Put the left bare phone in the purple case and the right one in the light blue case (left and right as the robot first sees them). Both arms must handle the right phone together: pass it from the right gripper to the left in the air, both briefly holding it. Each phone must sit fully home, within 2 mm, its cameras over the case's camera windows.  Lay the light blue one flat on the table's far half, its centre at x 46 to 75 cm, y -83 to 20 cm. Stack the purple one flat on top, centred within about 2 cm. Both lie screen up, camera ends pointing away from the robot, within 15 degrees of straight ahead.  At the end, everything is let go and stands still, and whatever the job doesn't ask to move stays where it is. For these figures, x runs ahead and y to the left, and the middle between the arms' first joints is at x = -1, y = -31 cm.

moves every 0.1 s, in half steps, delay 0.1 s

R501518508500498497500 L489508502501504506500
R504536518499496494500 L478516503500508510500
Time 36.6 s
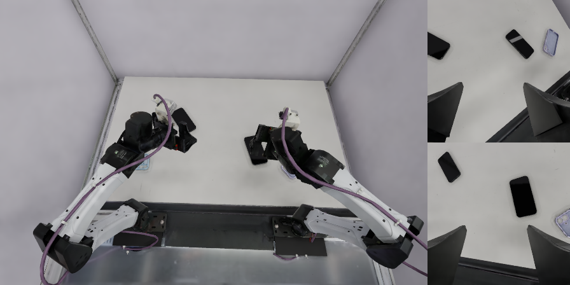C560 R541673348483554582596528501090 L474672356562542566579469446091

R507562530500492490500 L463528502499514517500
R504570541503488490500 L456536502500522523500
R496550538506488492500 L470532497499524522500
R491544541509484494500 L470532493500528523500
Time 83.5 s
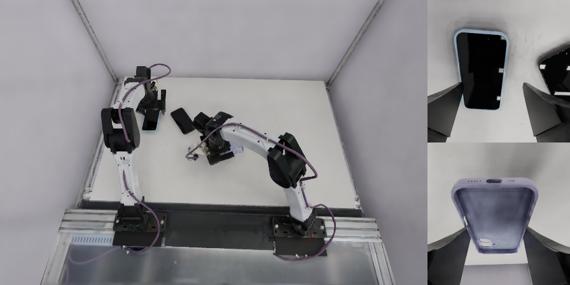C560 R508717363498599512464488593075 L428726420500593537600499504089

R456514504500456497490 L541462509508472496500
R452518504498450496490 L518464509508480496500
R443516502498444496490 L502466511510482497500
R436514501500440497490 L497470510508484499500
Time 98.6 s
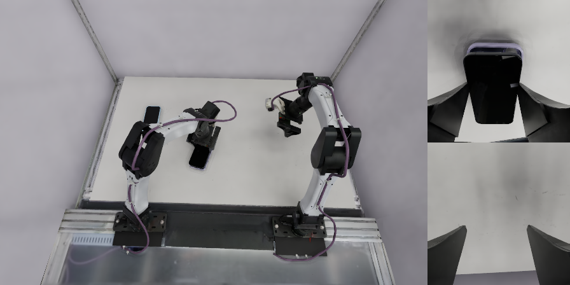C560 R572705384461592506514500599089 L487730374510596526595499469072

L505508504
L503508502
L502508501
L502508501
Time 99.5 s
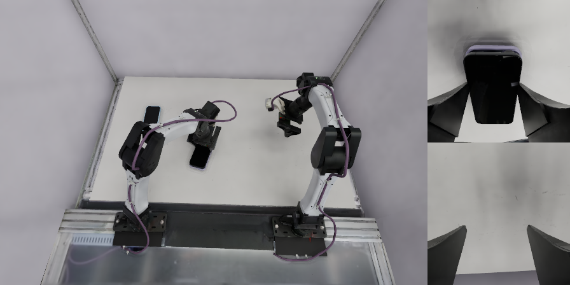C560 R572705384461592506514500599089 L487730375511596527595498468072

hold
hold
hold
hold
L500500500500500500515
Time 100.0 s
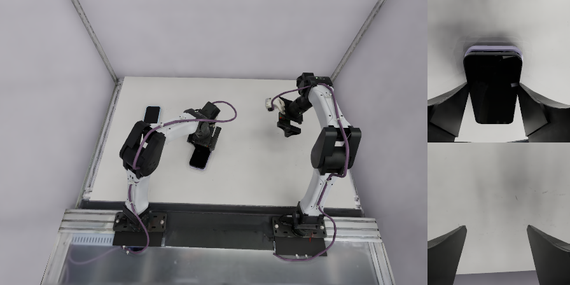C560 R572705384461592506514500599089 L487731375510596526595498468072

L500500500500500500515
L500500500500500500513
hold
hold
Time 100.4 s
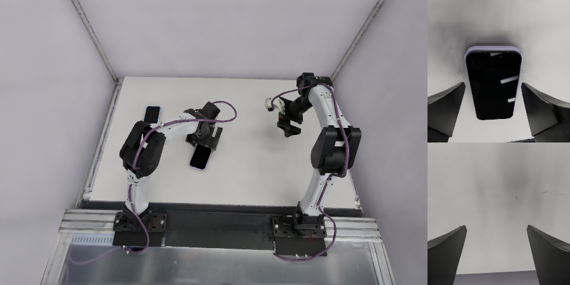C560 R572705384461592506514500599089 L487731375510596526595498468085

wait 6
L503500500
L504500498
L510500497
L514502495
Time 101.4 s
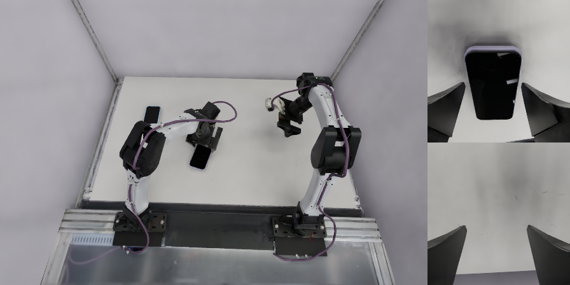C560 R572705384461592506514500599089 L488731374511596526595498468085

L515502497
L514500498
L509500502
L508498503
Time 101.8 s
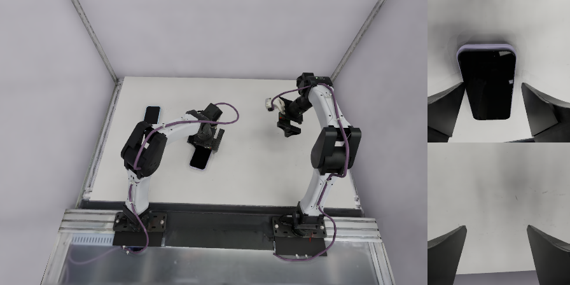C560 R572705384461592506514500599089 L489731373511596526594499466085

L508496503
L508496503
L506496505
L506496505
L506496505
L508496503
L508496503
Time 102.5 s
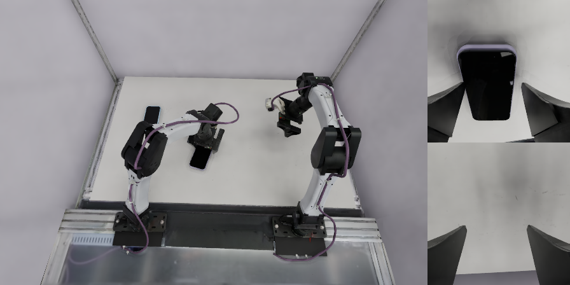C560 R572705384461592506514500599089 L489732373510596525594499467085

L506496502
L506496502
L503496502
L503498502
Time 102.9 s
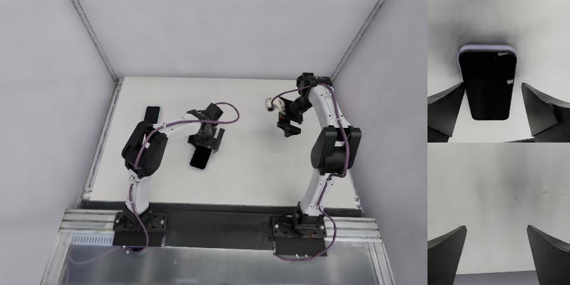C560 R572705384461592506514500599089 L490731373510596526595499468085

L503498502
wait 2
L504472505506500495505
L506446509512500491505
L487452485507502498460
L465458463501502506460
L465478463498502506460
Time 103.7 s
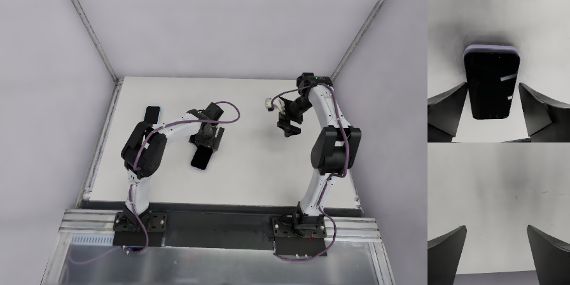C560 R572705384461592506514500599089 L490729374511595528595498468063

L464506462494500508484
L465542470493500510488
L469562479494500508500
L475562486497500508500
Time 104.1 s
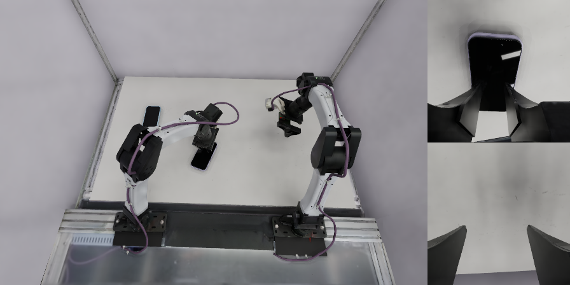C560 R572705384461592506514500599089 L489728370511596527594498467035

L480558493
L480544493498500506500
L478542489497500508500
L477540487494500508500
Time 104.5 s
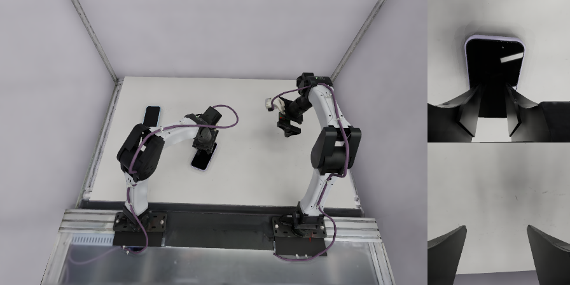C560 R572705384461592506514500599089 L489731371512595529594498467035

L475538486494500508500
L474534485494500508500
L474534485494500508500
L474532485494500508500
L474532485493500510500
L475486483494500508500
L474440485494500508500
L477442487499500504540
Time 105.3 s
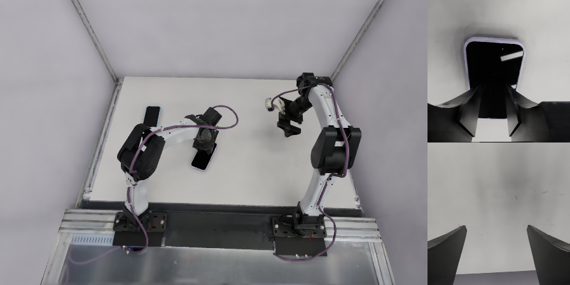C560 R572705384461592506514500599089 L489732371512595528594498467035

L482446494506500499540
L486464499511500496540
L486480499510500497518
L486496499508500499513
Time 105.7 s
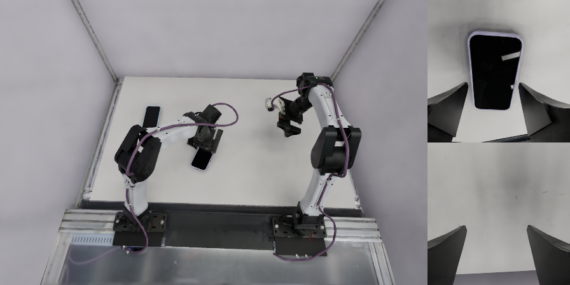C560 R572705384461592506514500599089 L489728370513595529594498467081

L486502502508500499500
L489502504511498498500
L489496504511498498500
L491488506508498499500
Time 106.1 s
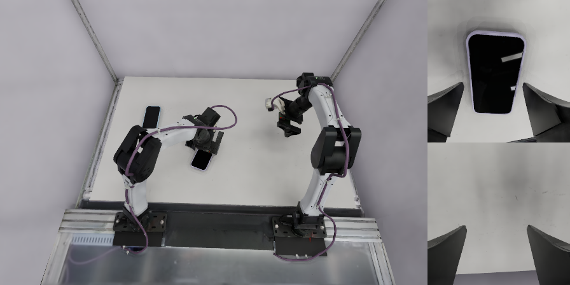C560 R572705384461592506514500599089 L488731370513594530594497467089

L491482506508498499500
L489480504507498500500
L488480503507498500500
L486482502507498500500
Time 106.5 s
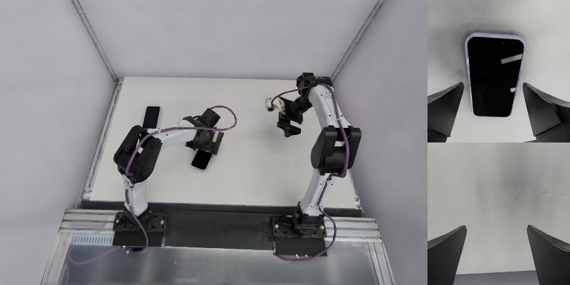C560 R572705384461592506514500599089 L489731370514594531594497467089

L488482503506498502500
L490486503
L493494502
L494500501
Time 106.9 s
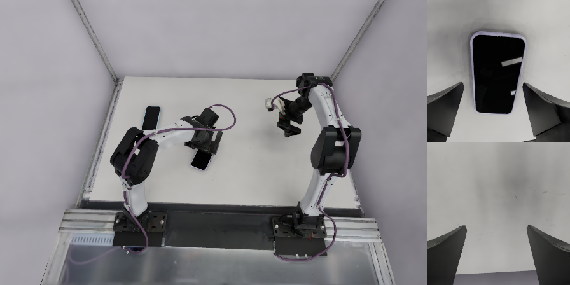C560 R572705384461592506514500599089 L488729370514593534594498467089

L496502499
L497502498
L497502498
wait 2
L502502497498504499500
L505502496498506499500
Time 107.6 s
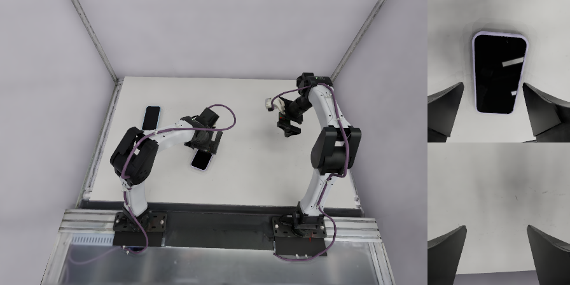C560 R572705384461592506514500599089 L487729370513593534595498467089

L510502493500512500500
L514502491500516500500
L513502493498514499500
L515502494498512499500
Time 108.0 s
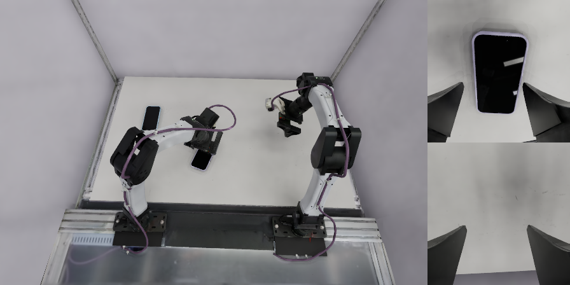C560 R572705384461592506514500599089 L487729370513593534594499465089

L513500493498508499500
L513500493497506498500
L515500494498506496500
L514500495498506496500
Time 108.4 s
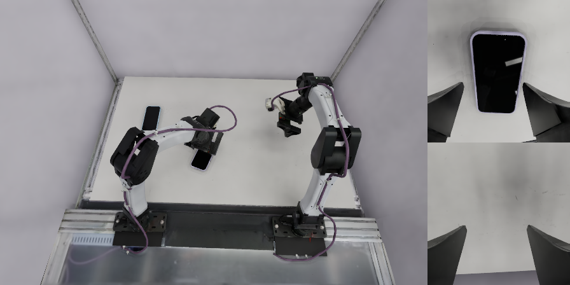C560 R572705384461592506514500599089 L487729370513593534593500463089

L512500497498506496500
L510500497
L507500500
L506500502
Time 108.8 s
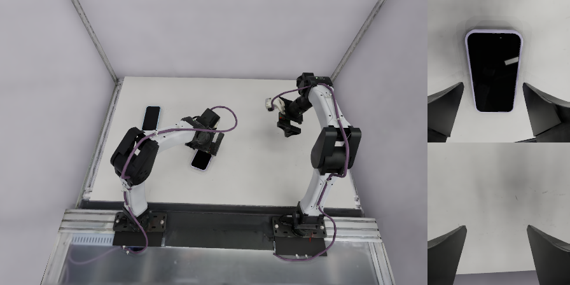C560 R572705384461592506514500599089 L488729369515593532592498461089

L503500502
L502500504
L502500504
L502500504
L502500504
L502500504
L502500504
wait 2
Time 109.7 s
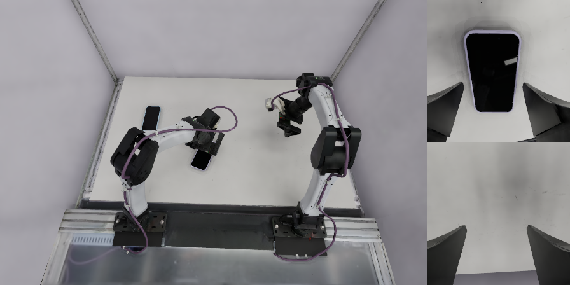C560 R572705384461592506514500599089 L489729369516593533592498461089

L498518499496500505500
L495536494492500507500
L493542492491500508500
L490544490490500510500
L492530491492500507500
L495518494495500504500
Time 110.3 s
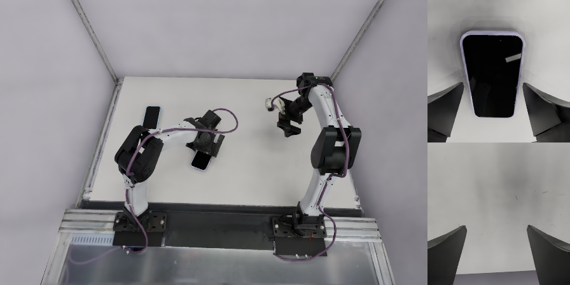C560 R572705384461592506514500599089 L488733369513595530592499461089

L496512495
L496510495
L495510496
L495510496
L495510496498498503465
L495508496498500503465
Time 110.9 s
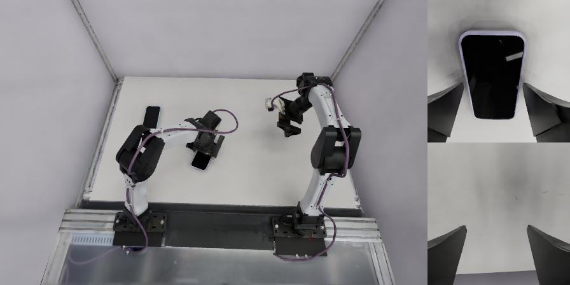C560 R572705384461592506514500599090 L488734369513595529592500461084

L497504498499500502475
L497504498499500502481
L497504498499498502481
L497502498499500502481
L496482499
L494462498
L481434508500496503490
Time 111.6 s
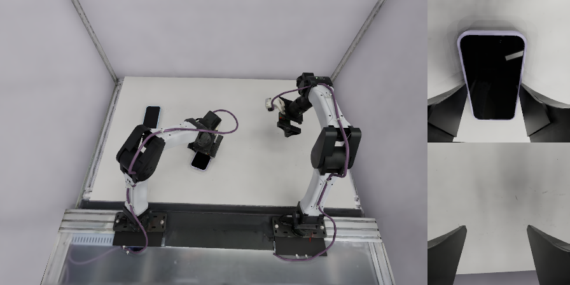C560 R572705384461592506514500599090 L488734368512595528592500461075

L470408523503494500490
L451408541507492498490
L433414555510488497490
L419424559511488496490
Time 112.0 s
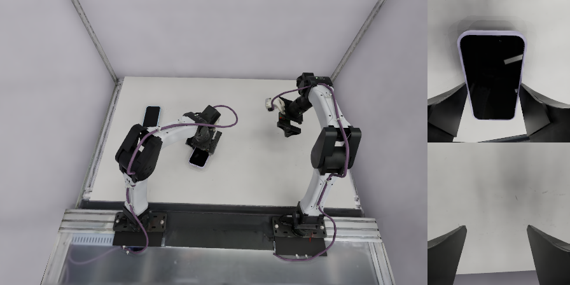C560 R572705384461592506514500599090 L485728371510596526593501463075

L444436543511492496490
L449442544512494494490
L448442548513496493490
L437440563515494494490
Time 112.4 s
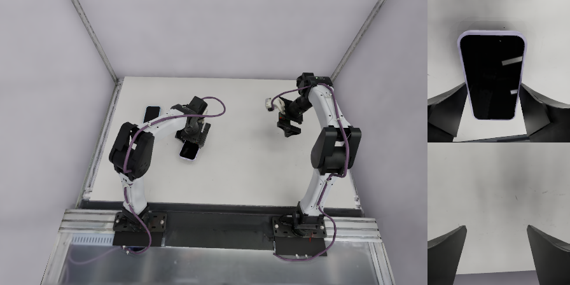C560 R572705384461592506514500599090 L475726377507596527595502468075

L448440556515494494490
L446442557516492495490
L447448553515494494490
L435452559514492495490
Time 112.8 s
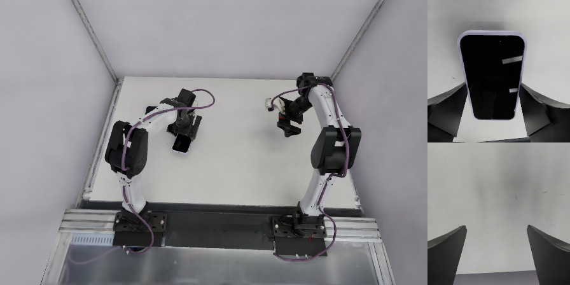C560 R572705384461592506514500599090 L466723384506595530596502473075

L447454550514494495490
L443458555512492497490
L444464553512494497490
L434466563512492497490
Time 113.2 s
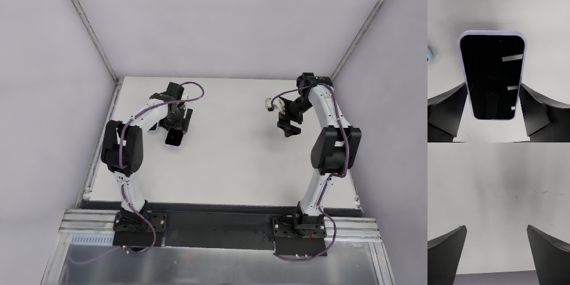C560 R572705384461592506514500599090 L457720391506594534598502478075

L447472550510494497490
L442472554510494497490
L444472553510494497490
L434468563510492497490
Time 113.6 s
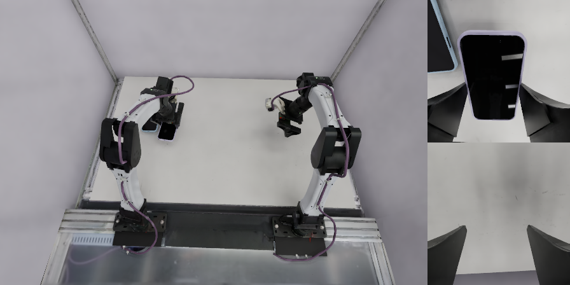C560 R572705384461592506514500599090 L448719398504593536598502482075

L447470550510494497490
L442470549510494497490
L444470548510494497490
L434468560510492497490
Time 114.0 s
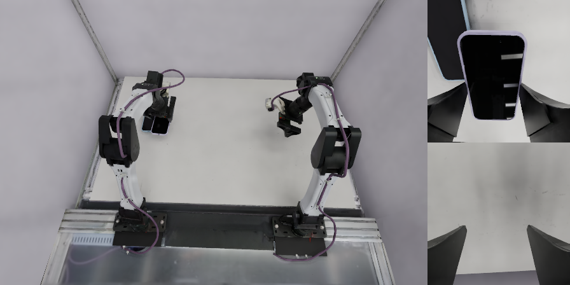C560 R572705384461592506514500599090 L440718406503592538599502487075

L445470549510494497490
L441476548508492499490
L440482545507494498490
L444482550507494498490
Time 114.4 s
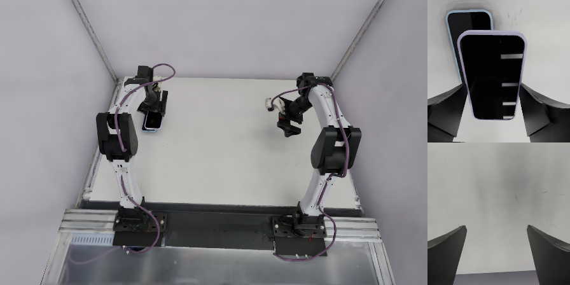C560 R572705384461592506514500599090 L431717413501592540600502492075

L446502544502494497490
L451520531497494498490
L472524517494498498490
L487522507494500498490
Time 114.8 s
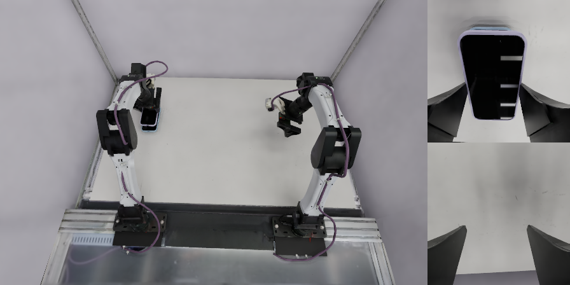C560 R572705384461592506514500599090 L423722419500592538600502496075

L495502504
L495480506
L496470512508500496490
L495468514510500497490
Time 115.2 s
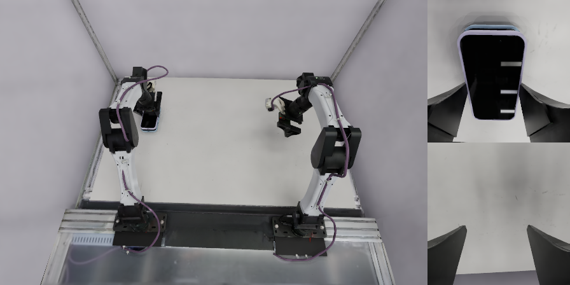C560 R572705384461592506514500599090 L422727418500594533600502495075

L495468514510500497490
L493468512508500499490
L494494508502500497490
L494520501496500499490
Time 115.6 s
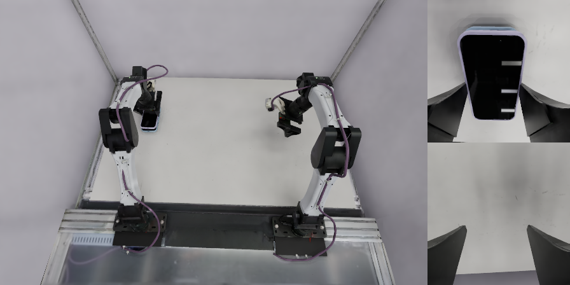C560 R572705384461592506514500599090 L423726419501594534600501495075

L498536493491500498490
L498548489488500499490
L500540490490500500490
L500526493493500500490
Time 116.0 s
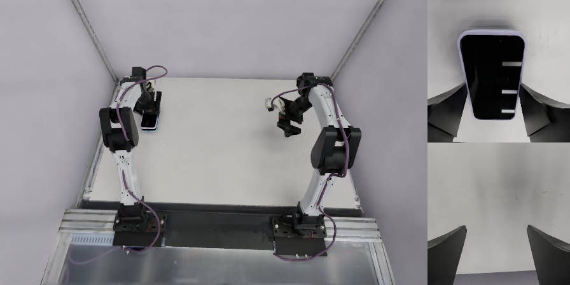C560 R572705384461592506514500599090 L422729419501595532600500495075

L499514494496500499516
L501510496497500500516
L499510494497500500514
L500512493
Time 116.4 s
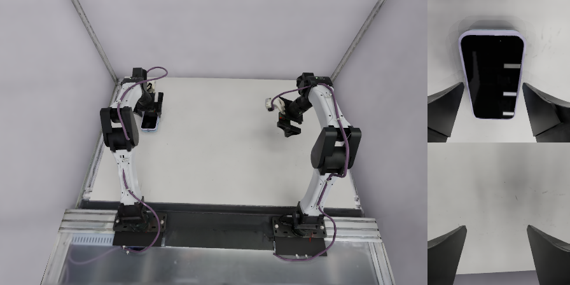C560 R572705384461592506514500599090 L422730419501595532600500495089

L500512493
L500512493
L499510494
L501490496500500500500
L500472497506500499500
L498438496512500501500
L499408494517500501500
L498370476520500500500
L496340459522498501500
L496370462514498501500
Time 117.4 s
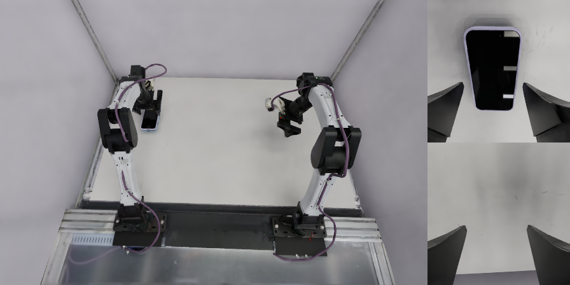C560 R572705384461592506514500599090 L422722418501593536600501495089

L497418470507498500500
L497468480
L497494485
L496494489
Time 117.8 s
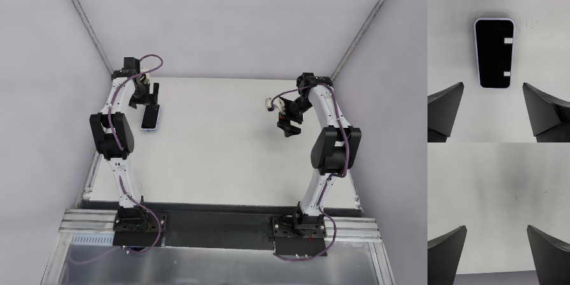C560 R572705384461592506514500599090 L422709415501591541600501495089

L498492493
L496492495
L498492496
L498492499
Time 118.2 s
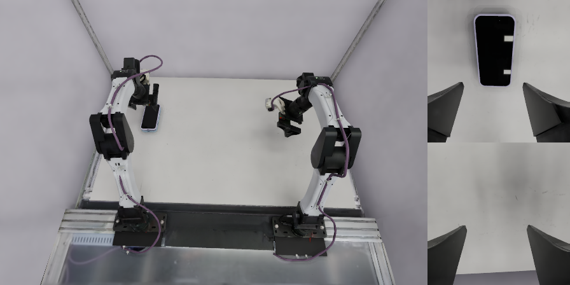C560 R572705384461592506514500599090 L422710414501592540600501496089

L500492500
L500492500
L500492500
L500492500
L500492500
L500492500
L500492500
L500496500
hold
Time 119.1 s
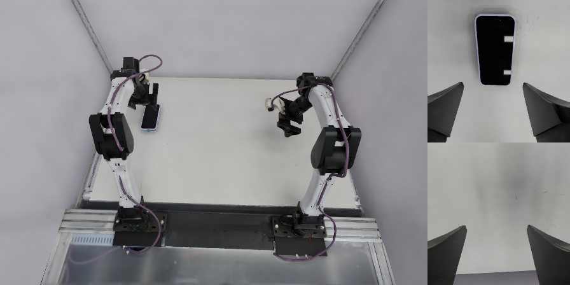C560 R572705384461592506514500599090 L422709414501591540600501496089

hold
hold
hold
hold
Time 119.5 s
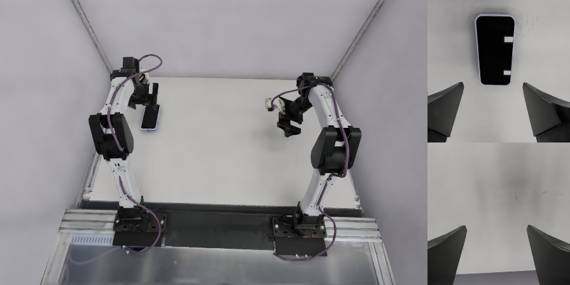C560 R572705384461592506514500599090 L422708414501591541600501496089

hold
hold
hold
hold
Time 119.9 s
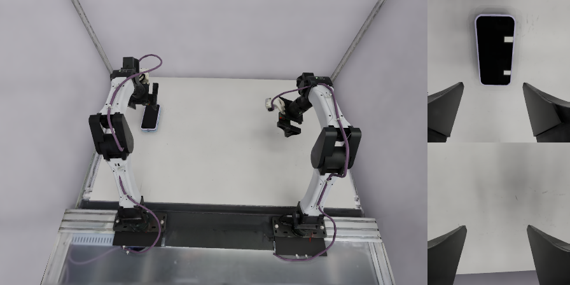C560 R572705384461592506514500599090 L422708414501591541600501496089

hold
hold
hold
hold
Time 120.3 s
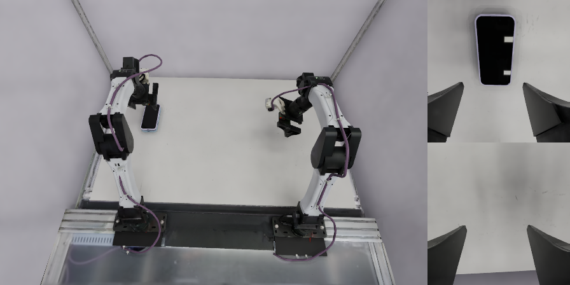C560 R572705384461592506514500599090 L422708414501591541600501496089

done
